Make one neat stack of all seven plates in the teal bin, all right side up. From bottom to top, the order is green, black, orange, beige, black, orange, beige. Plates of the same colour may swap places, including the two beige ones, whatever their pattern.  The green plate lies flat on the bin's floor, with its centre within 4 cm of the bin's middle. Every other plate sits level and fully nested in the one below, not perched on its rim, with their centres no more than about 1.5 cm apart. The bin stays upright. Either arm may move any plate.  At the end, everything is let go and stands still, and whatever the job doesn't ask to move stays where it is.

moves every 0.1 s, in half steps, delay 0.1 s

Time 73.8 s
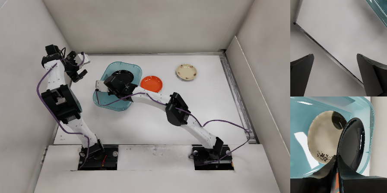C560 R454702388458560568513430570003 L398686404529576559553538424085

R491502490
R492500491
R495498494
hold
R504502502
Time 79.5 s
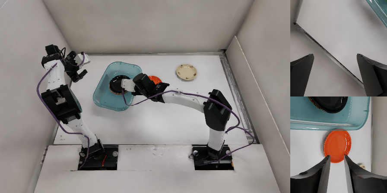C560 R492692377458565564514436575028 L398686404529576559553539424085

R535522487500470506500
R527518494501470507500
R519520497502468511500
R527538491501464510500
R522530491501468507500
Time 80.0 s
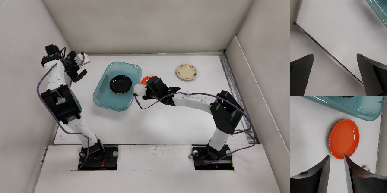C560 R504702376451568555505439579028 L398686404529576559553539424085

R511524503502470509500
R495514510505470509500
R490518509504472510500
R493526507503474506500
R491524502501478504500
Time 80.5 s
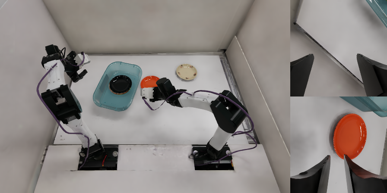C560 R510709378444566549499440580028 L398686404529576559553539424085

R487530501499482501500
R484532501497486500500
R486532502497488500500
R487530504497490500500
R487526506500490500500
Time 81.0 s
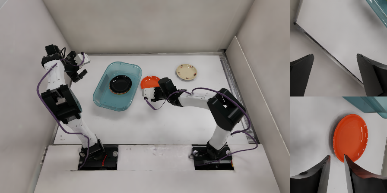C560 R510712379441566547496439579028 L398686404529576559553539424085

R488524508500490500500
R488524508500490500500
R487518504497490500500
R487512501499492501500
R487506498499492501500
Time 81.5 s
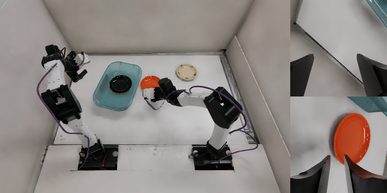C560 R510715381441566547495439579028 L398686404529576559553539424085

R486504499500492500500
R486506497499492501500
R486506497499492501500
R489504499500492500500
R490502501
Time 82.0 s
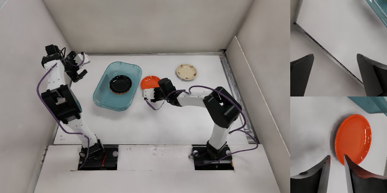C560 R510716381440566545494440580028 L398686404529576559553539424085

R491496502
R493492504
R496490504
R498494504
hold
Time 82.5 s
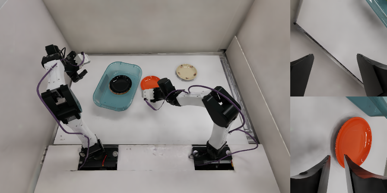C560 R509716381439566544492440579028 L398686404529576559553539424085

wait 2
R500510506
R497520511
R494530517
R492538518
R495534518
R495526518
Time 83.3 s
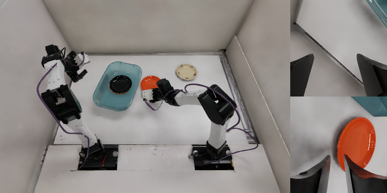C560 R508721382440567544492440580028 L398686404529576559553539424085

R495516518
R494510517
R495506513503500503495
R498506510501500501495
R500508508499500501490
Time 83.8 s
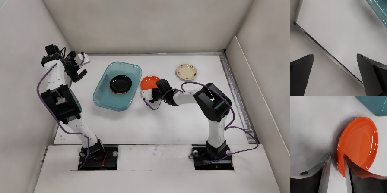C560 R507724385439566544492440579025 L398686404529576559553539424085

R500508508500500500493
R498508510500500500489
R500510508500500500494
R500510508500500500492
R501510510
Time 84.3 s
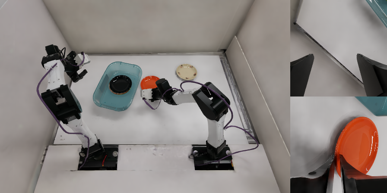C560 R507725387439566544492440579011 L398686404529576559553539424085

R501508507500500500490
R501510504497500500492
R503512497496500498493
R508520490493500498494
R513512485492500497495
